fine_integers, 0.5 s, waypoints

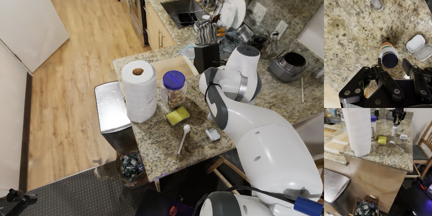R 608 100 117, 1 -1 -100, -100 -9 -1, 52. Camera 102 179 804, 49 21 -85, 39 -92 0
60771,9988,11715,-23208,21157,-198,5154

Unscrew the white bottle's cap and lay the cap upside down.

60508,10092,13115,-21413,19561,3494,5097
